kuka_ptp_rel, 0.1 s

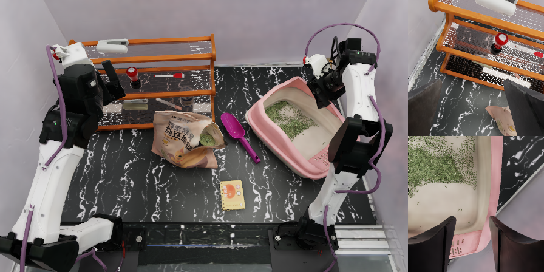R joints -13 115 113 -68 -11 -50, 431 -404 169, 36 9 -93, 61 -78 16, 49. L joints -11 66 83 -40 -26 -17, 332 305 356, 89 28 -35, 33 -94 10, 87. Camera -166 10 934, 51 1 -86, 0 -100 -1

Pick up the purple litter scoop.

R: PTP_REL {A1 1.33, A2 -1.75, A3 -1.23, A4 1.67, A5 -1.53, A6 2.16}
R: GRIP(47.7)
